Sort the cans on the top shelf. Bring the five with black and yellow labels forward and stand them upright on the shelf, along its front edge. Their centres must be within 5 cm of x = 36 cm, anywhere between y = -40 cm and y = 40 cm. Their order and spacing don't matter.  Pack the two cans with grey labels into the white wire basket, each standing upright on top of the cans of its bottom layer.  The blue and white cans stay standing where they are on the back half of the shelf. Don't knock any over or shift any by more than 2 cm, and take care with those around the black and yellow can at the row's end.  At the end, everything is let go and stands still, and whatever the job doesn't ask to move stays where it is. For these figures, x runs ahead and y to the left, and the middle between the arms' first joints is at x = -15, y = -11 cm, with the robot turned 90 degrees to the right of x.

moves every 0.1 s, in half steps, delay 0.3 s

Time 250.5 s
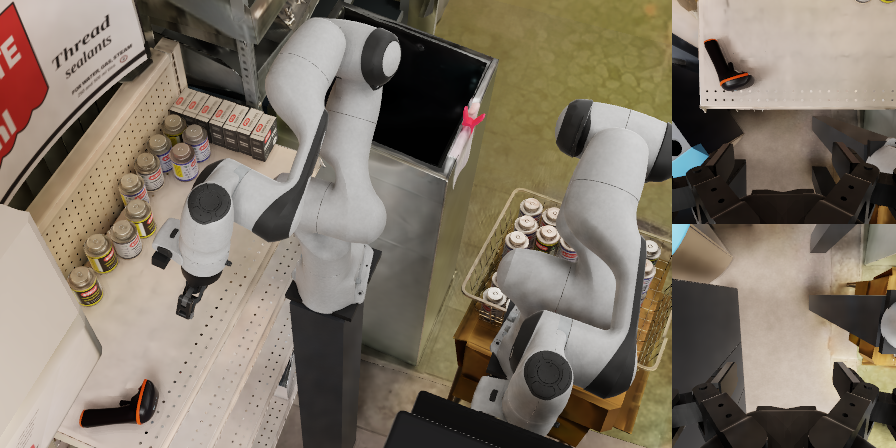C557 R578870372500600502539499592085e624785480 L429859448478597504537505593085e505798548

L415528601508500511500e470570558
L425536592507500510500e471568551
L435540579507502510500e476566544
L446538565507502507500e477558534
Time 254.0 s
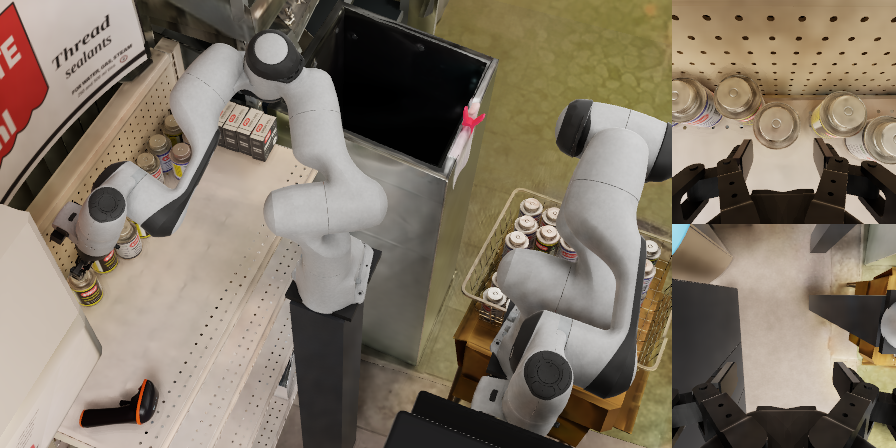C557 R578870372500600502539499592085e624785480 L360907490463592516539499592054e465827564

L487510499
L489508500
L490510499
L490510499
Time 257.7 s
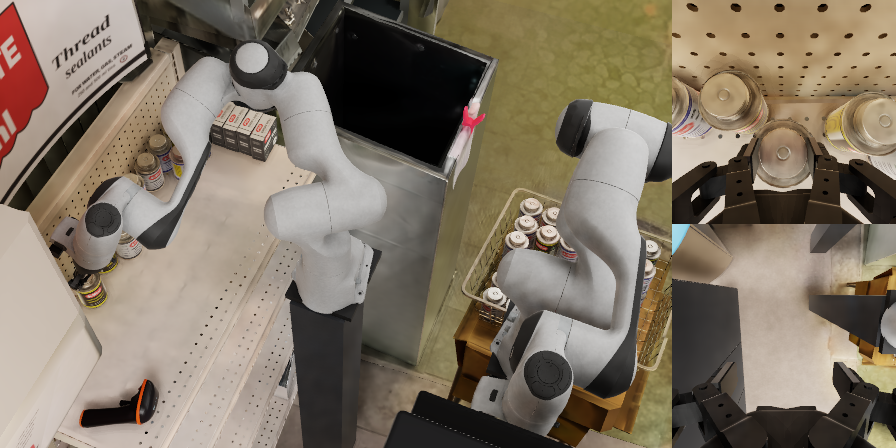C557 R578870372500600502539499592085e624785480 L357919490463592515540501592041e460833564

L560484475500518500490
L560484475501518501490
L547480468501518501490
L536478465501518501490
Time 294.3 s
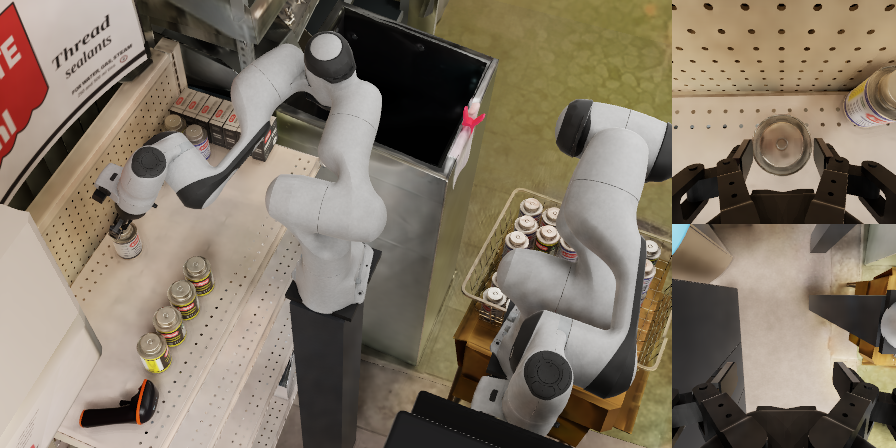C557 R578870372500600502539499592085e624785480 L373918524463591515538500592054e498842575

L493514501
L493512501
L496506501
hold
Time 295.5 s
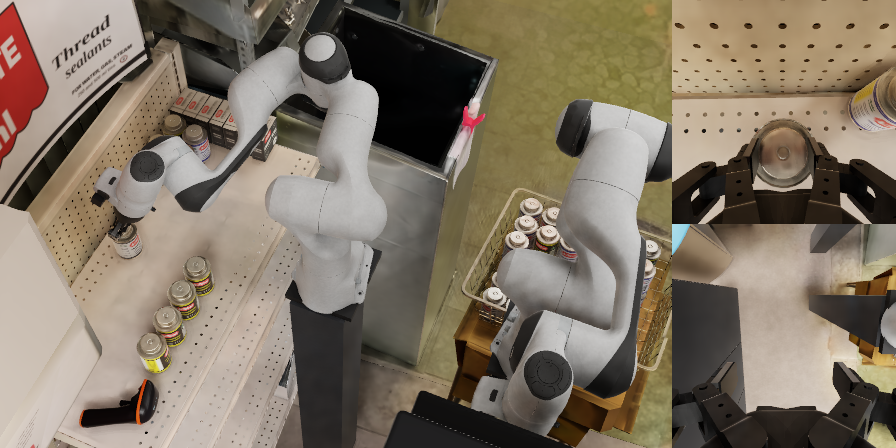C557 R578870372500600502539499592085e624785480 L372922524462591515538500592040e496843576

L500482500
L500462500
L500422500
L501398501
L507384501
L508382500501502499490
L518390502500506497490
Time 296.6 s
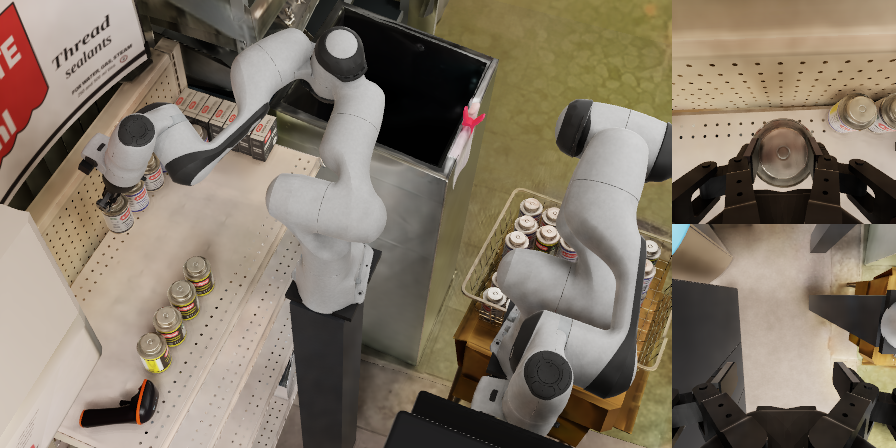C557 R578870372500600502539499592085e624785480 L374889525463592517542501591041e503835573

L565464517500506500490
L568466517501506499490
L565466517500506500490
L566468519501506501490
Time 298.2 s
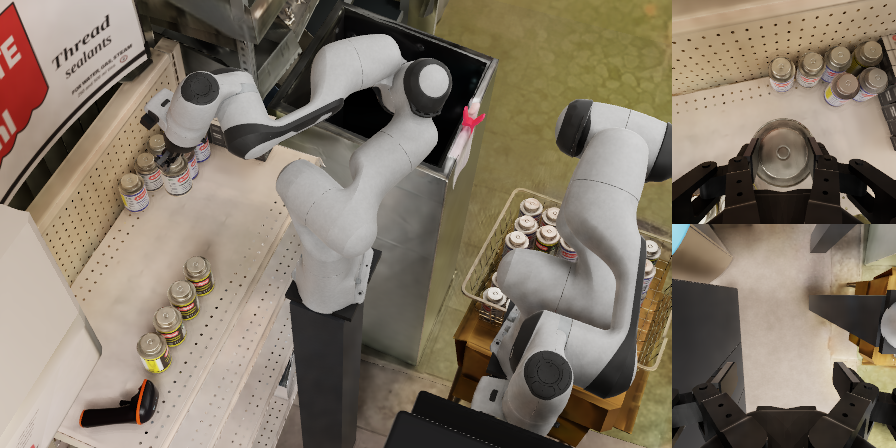C557 R578870372500600502539499592085e624785480 L410871537466592522556500583041e543836558

L516492502e526486472
L513494501
L506496500
L499496496
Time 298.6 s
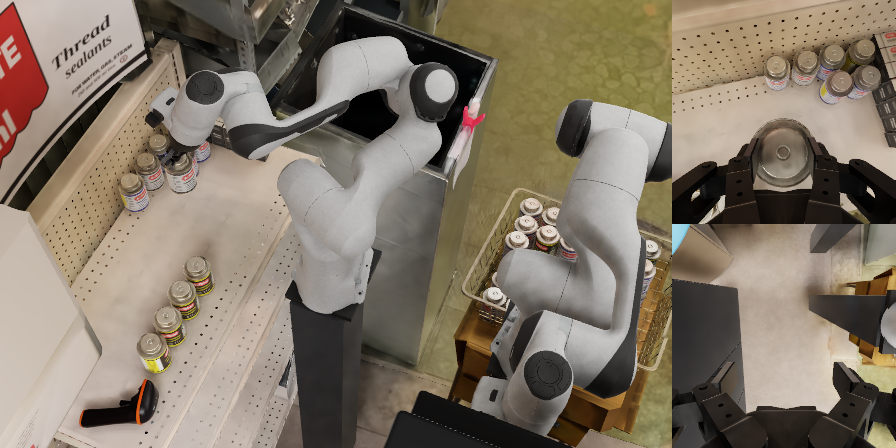C557 R578870372500600502539499592085e624785480 L413870537467592522557500582041e546836555

L499496496
L499496499
hold
hold
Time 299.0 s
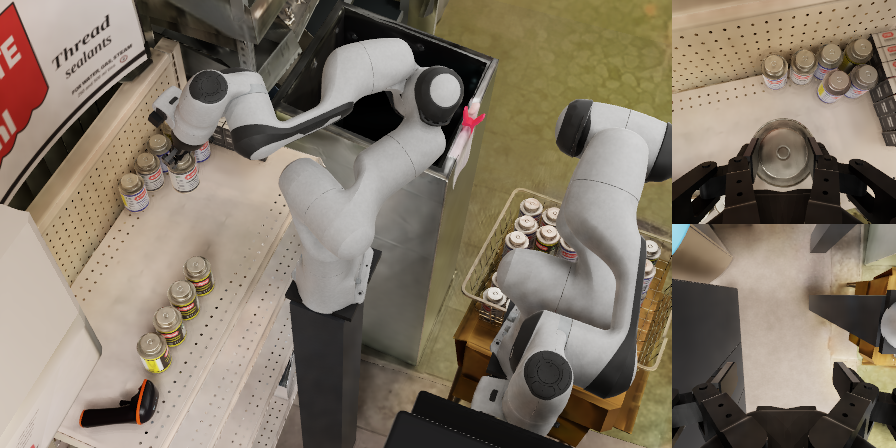C557 R578870372500600502539499592085e624785480 L413870537467591523556500583041e548835553

hold
hold
hold
hold
L503502509499506499490e503494494
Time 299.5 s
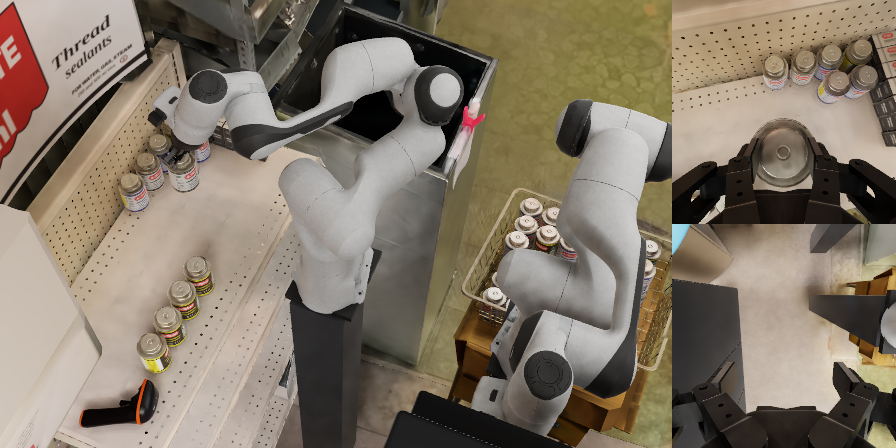C557 R578870372500600502539499592085e624785480 L413869537467591523556500583041e549833552

L511510534494520497490e511478480
L524522572489536491490e520458458
L542534611484554490490e527436434
L561540639482570490490e525420417
L591548660482586490490e515410404
L626552676482598487490e499404397
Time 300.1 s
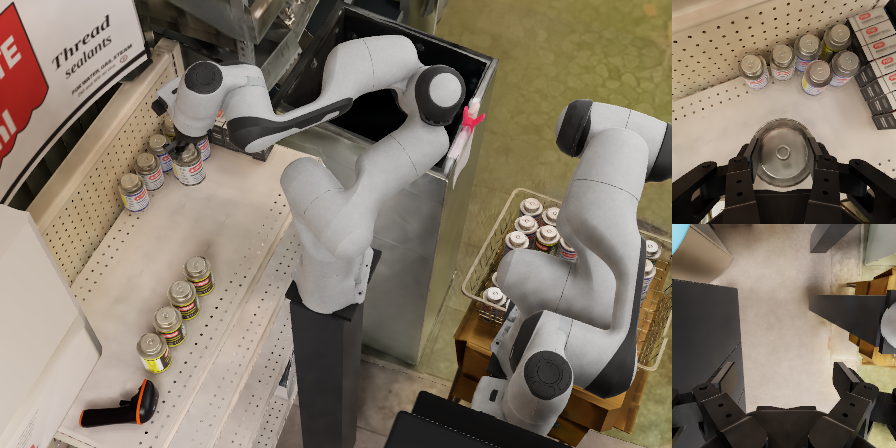C557 R578870372500600502539499592085e624785480 L418873550478595523576502565041e551826545

L667552683485608487490e481400395
L708546677490616490490e462404397
L751538660496620490490e450412404
L786528630501620487490e437420416
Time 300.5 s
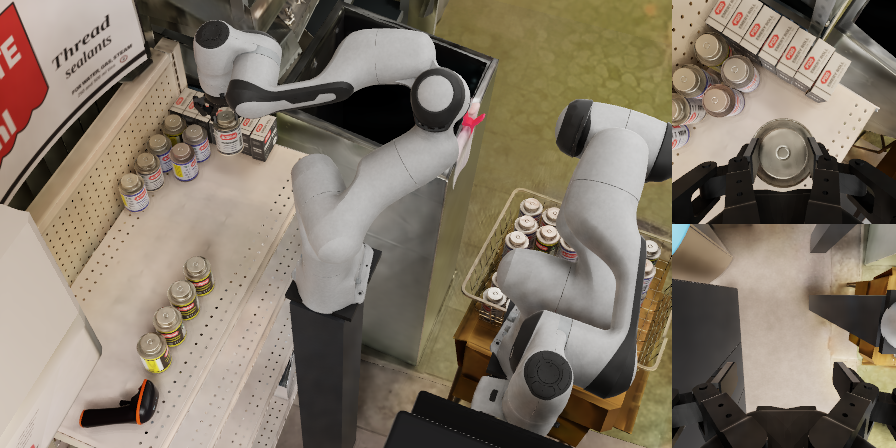C557 R578870372500600502539499592085e624785480 L445883586502598518600499497041e551809525

L804514591506616486490e424430437
L804498551511608483490e421442454
L790486512513598482490e425454470
L760476484513584482490e434466487
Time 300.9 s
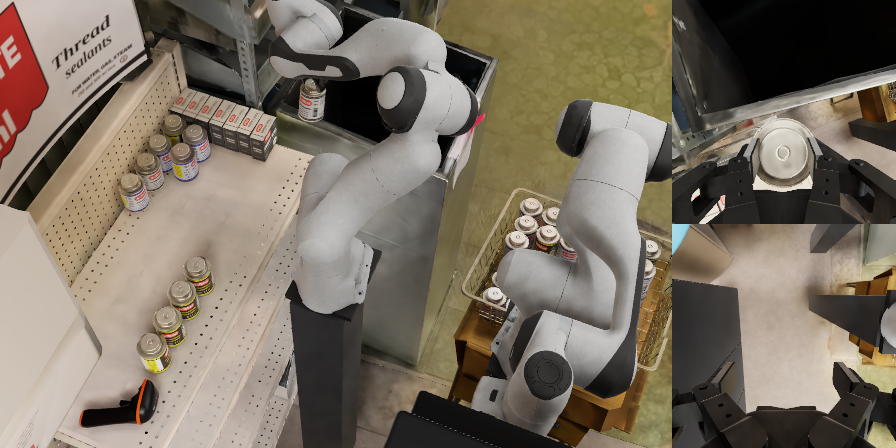C557 R578870372500600502539499592085e624785480 L503889614523597508559492420040e540792509

L711472469511568483490e443474497
L654474466509550486490e458484503
L588486475504528493490e476492504
L531498489501510499490e491498503
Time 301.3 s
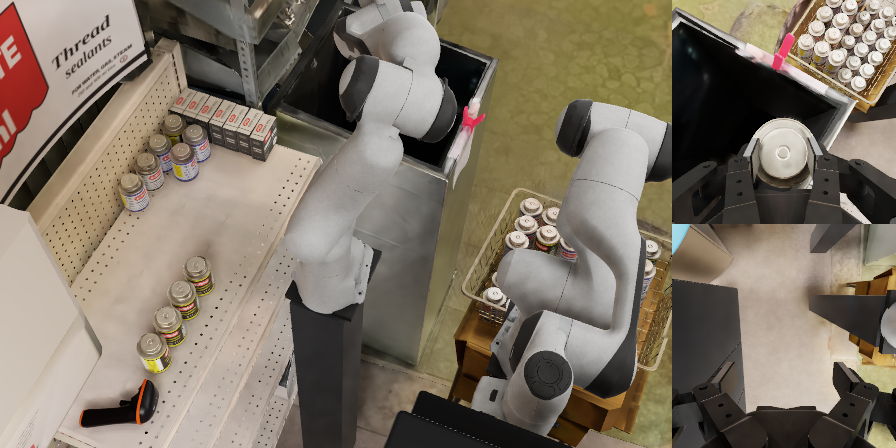C557 R578870372500600502539499592085e624785480 L558884613537593497498498400040e528784503

L504504496
L503504494
L507502496
L509502494
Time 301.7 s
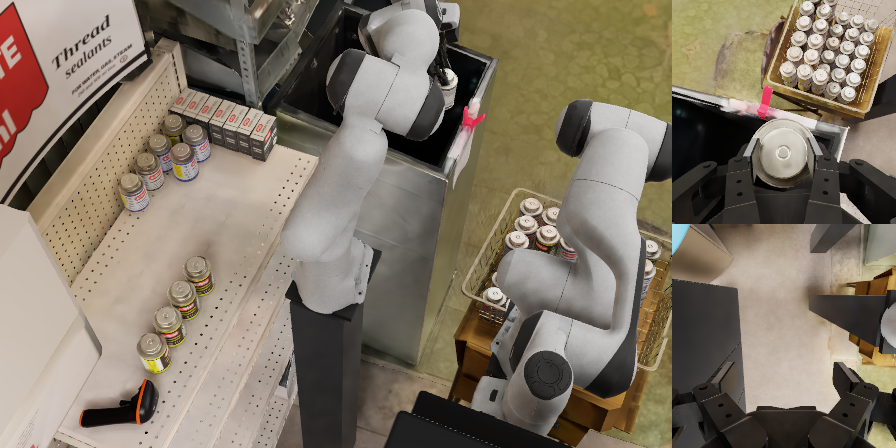C557 R578870372500600502539499592085e624785480 L568882611540592495486500401040e523783504

L504502496
hold
hold
hold
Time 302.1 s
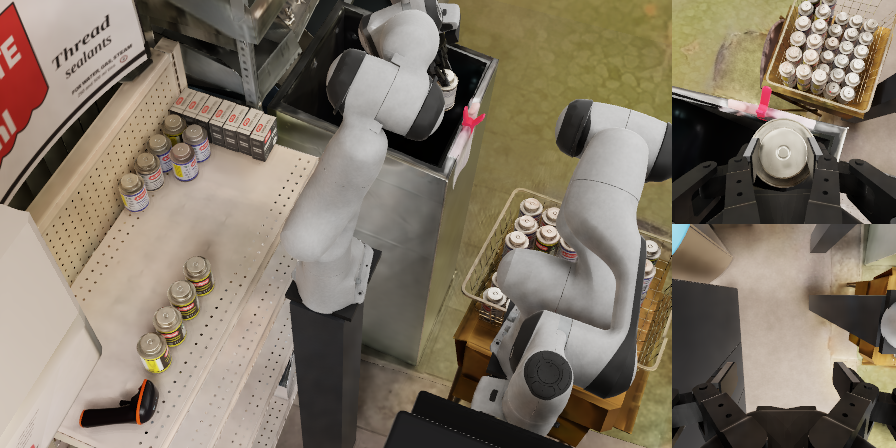C557 R578870372500600502539499592085e624785480 L569882610540592495486500401040e523783503

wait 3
L507494504503502500490e503502500
L527482513508508503490e518506496
L558468524516518507490e544516493
L588464529521528513490e571530492
L616472526524536516490e588544495
L637494519523542517490e596556503
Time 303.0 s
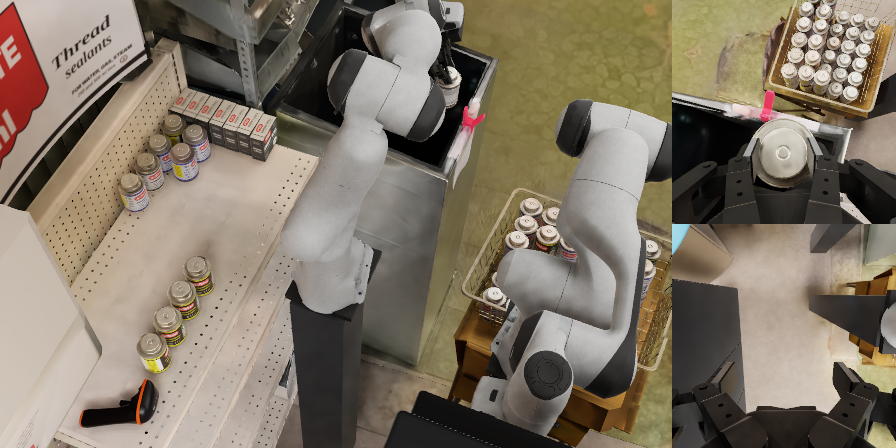C557 R578870372500600502539499592085e624785480 L574878613538592498479506402040e528785503

L656530507517546520490e603570516
L663574491510550521490e603588530
L663618477503552520490e597600544
L652654463493552516490e585610557
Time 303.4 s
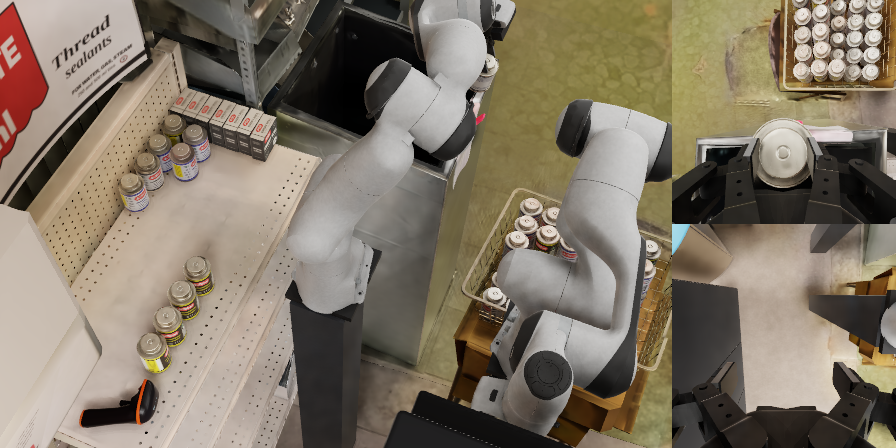C557 R578870372500600502539499592085e624785480 L602877615526596504449517416040e544795503

L633680447483550511490e570616568
L612692437477546506490e555618572
L591684427473540501490e538614572
L571666424472534497490e522606568
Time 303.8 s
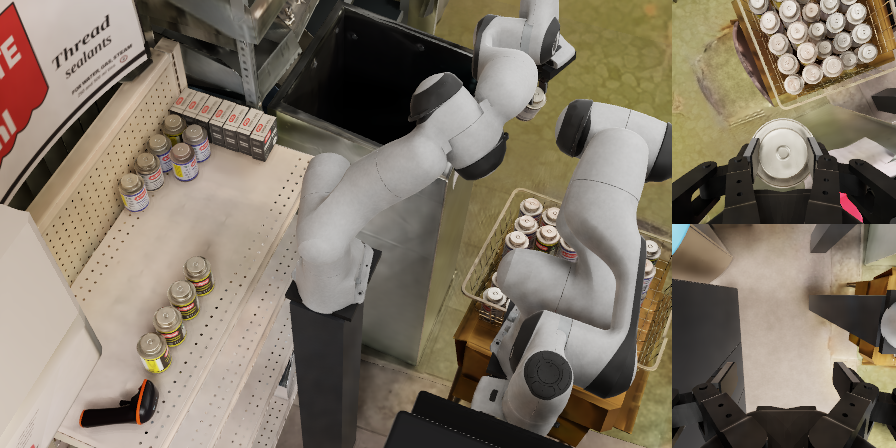C557 R578870372500600502539499592085e624785480 L634908606514599493419507441040e562816512

L551636430470526493490e510594561
L539604442475518491490e501578552
L524572456479514493490e498558538
L516538476487508496490e496534524
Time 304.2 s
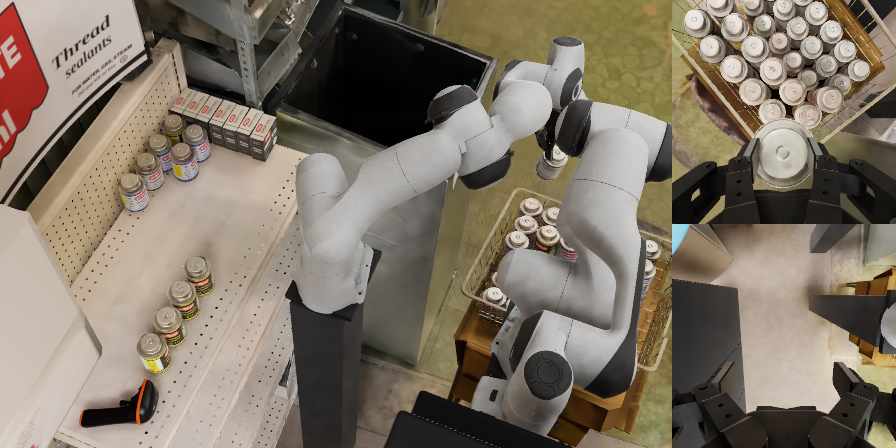C557 R578870372500600502539499592085e624785480 L649943589511595471407500463040e569837523

L504510493494502497490e497512511
hold
L496498499
L494504497
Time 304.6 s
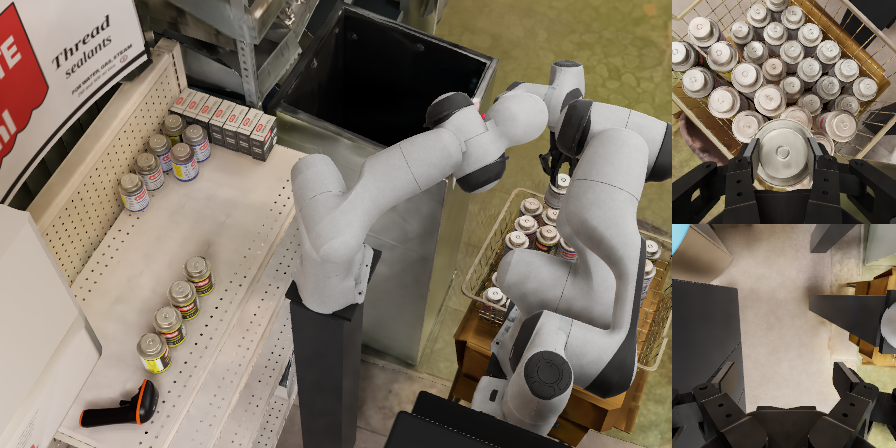C557 R578870372500600502539499592085e624785480 L653953583513592462405500469040e569846529

L494504500
hold
hold
hold
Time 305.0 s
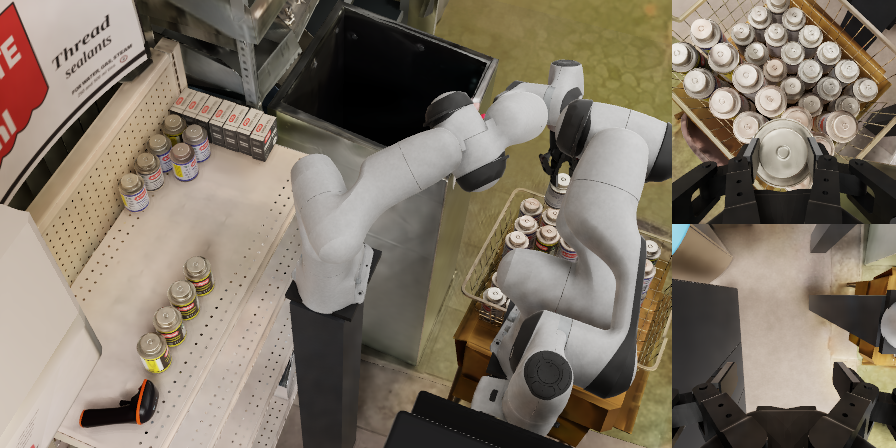C557 R578870372500600502539499592085e624785480 L653953583513591462405500469040e569846529

hold
L489510474
L479518450496500499490
L472528435496500499490
L475526438496500499490e514476449
L473524445496500499490e512484452
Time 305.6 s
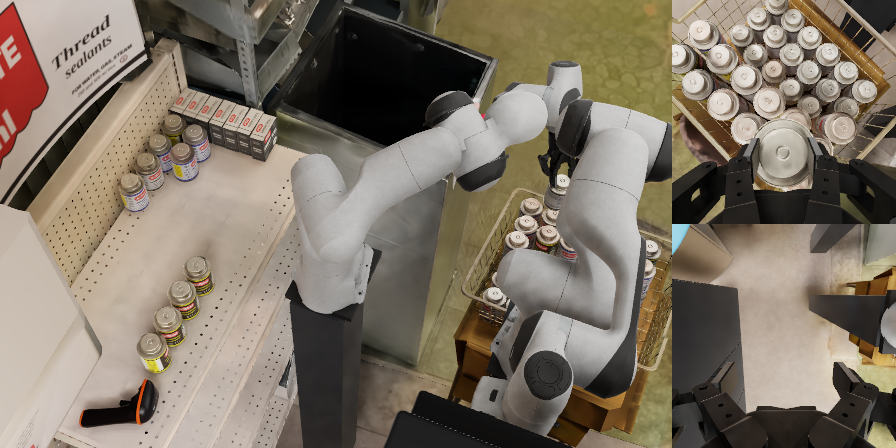C557 R578870372500600502539499592085e624785480 L651955579513591460405500469040e569844526

L473526445497500497490
L473530442497500497490
L475530446497498497490
L476532448496498499490
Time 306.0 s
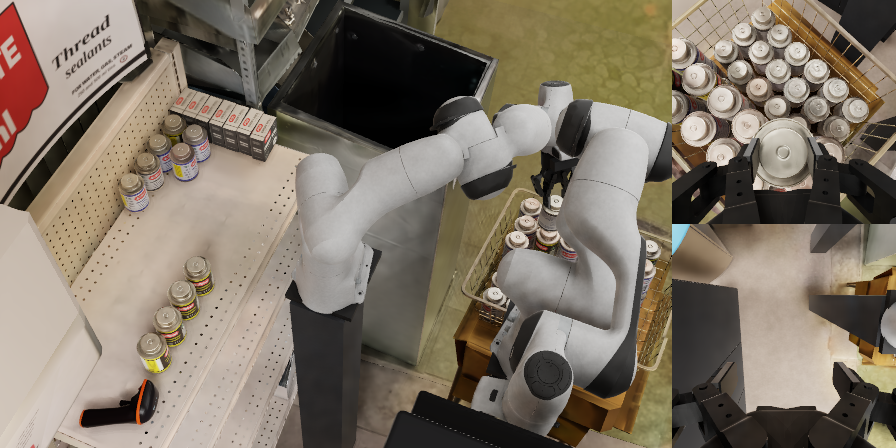C557 R578870372500600502539499592085e624785480 L646960566514589457405500470040e571839518

L478536449496500499490e510506465
L485548462e514526469
L490558476499500499490
L500566494
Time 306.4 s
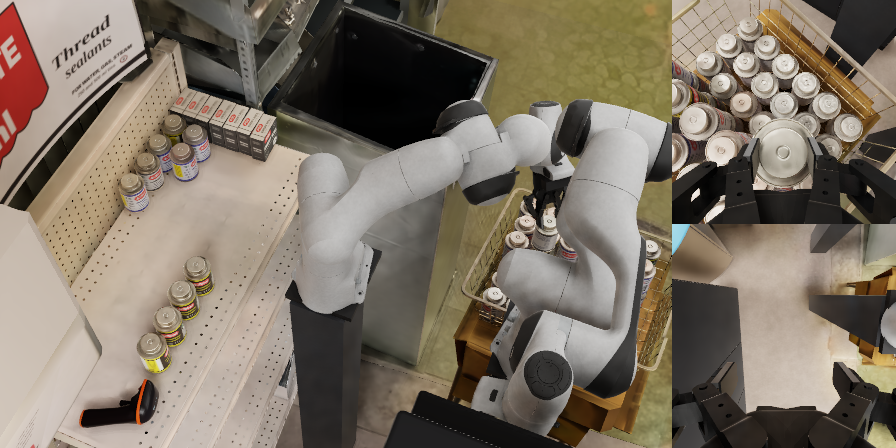C557 R578870372500600502539499592085e624785480 L641967555515587453405500469040e572838513

L506562509
L507540513e508548500
L508532506e507542493
L504530501
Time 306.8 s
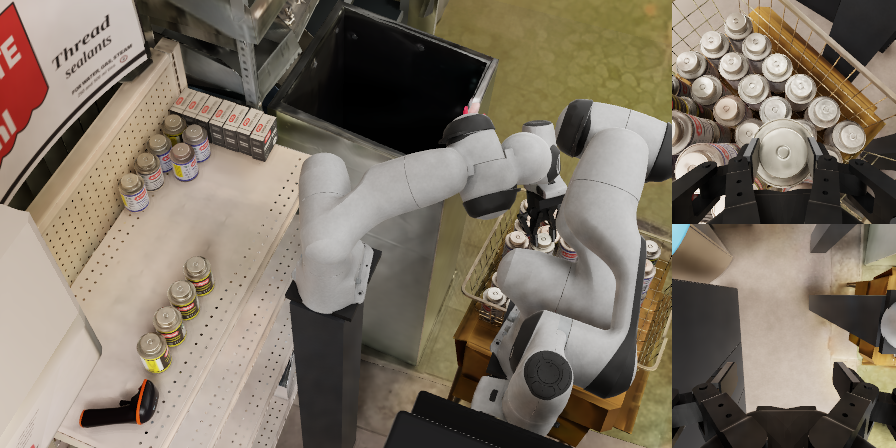C557 R578870372500600502539499592085e624785480 L640979552516587453405500469040e574845510

L506536503
L501528507
L504520507
L503516503e503524492
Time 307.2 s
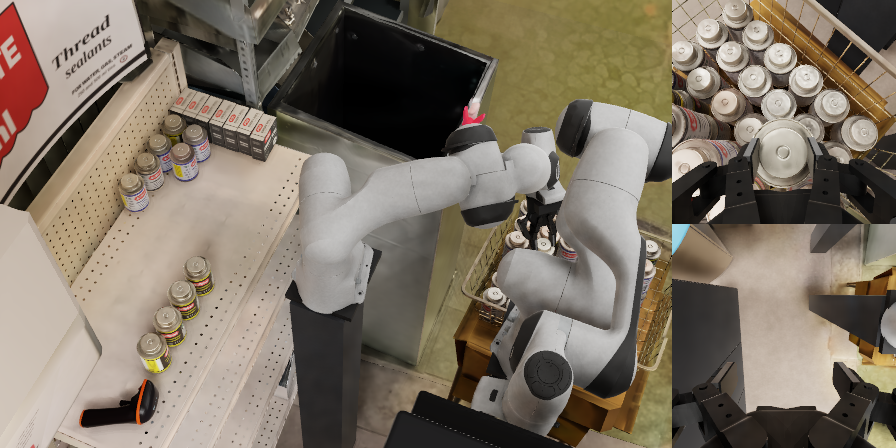C557 R578870372500600502539499592085e624785480 L641986552516587453405501469040e575853511

L503520503e501528490
L500518503
L500510503
L500508506
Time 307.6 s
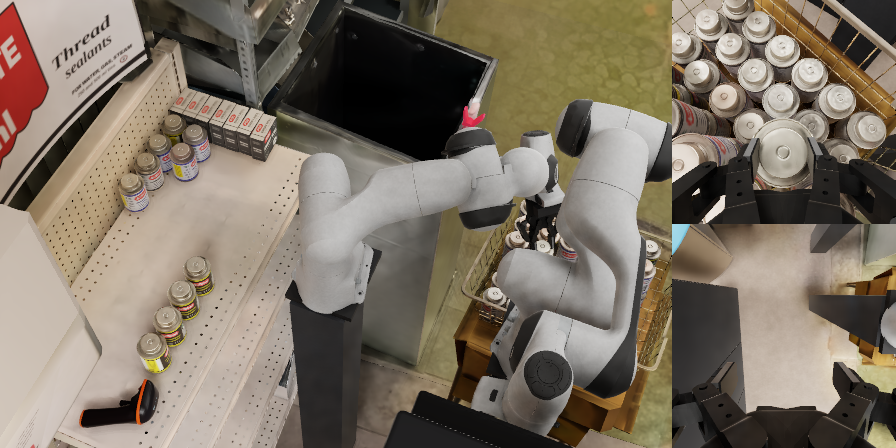C557 R578870372500600502539499592085e624785480 L642990553516587453405501469040e575857512

L500514503
L500514500
L501508501
L500500503
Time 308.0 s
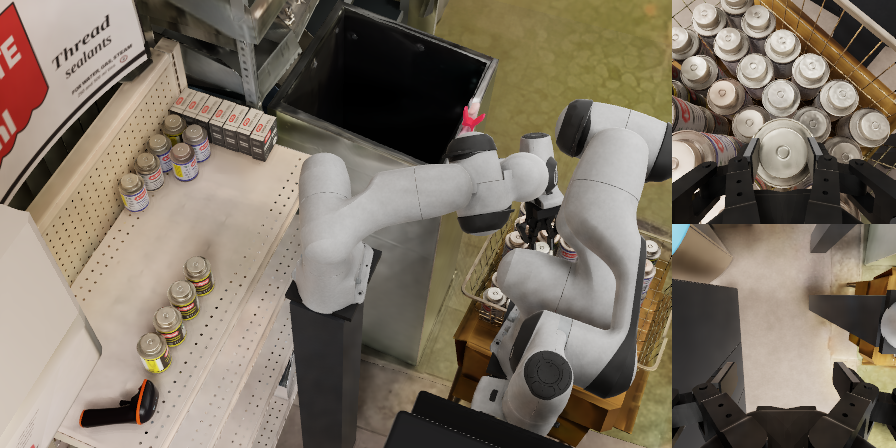C557 R578870372500600502539499592085e624785480 L642992553516587453405501469040e575860511

hold
hold
hold
L499500501500500500514
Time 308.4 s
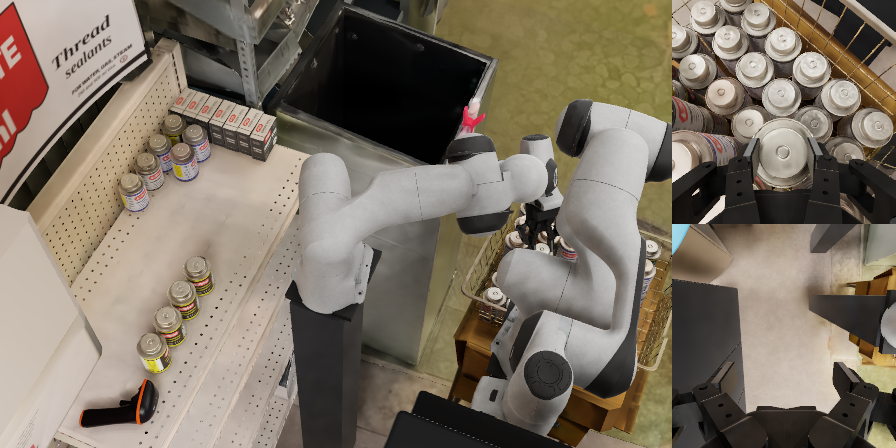C557 R578870372500600502539499592085e624785480 L643993553516587453405501469040e575861512

L499500501500500500513
L499500501500500500513
L497502500501500501505
L496474501
